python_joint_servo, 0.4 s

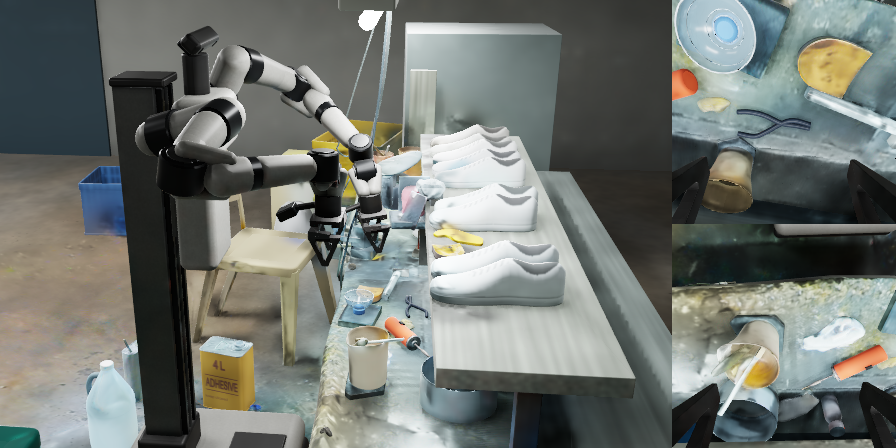R joints -18 82 -17 -141 -20 -49 -86, 310 -191 287, -1 -2 -100, 2 100 -2, 89. L joints -57 53 -76 -106 -48 -23 -57, 395 145 184, 14 0 -99, -22 97 -3, 86. Camera 498 -1749 928, -10 93 -34, 99 11 0
right.servo_j([-0.320, 1.429, -0.289, -2.454, -0.352, -0.847, -1.496])
right.gripper.move(0.089)
left.servo_j([-1.003, 0.933, -1.323, -1.847, -0.833, -0.400, -0.992])
left.gripper.move(0.086)

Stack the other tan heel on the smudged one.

right.gripper.move(0.090)
left.servo_j([-0.827, 0.909, -1.304, -1.668, -1.338, -0.663, -0.638])
left.gripper.move(0.088)
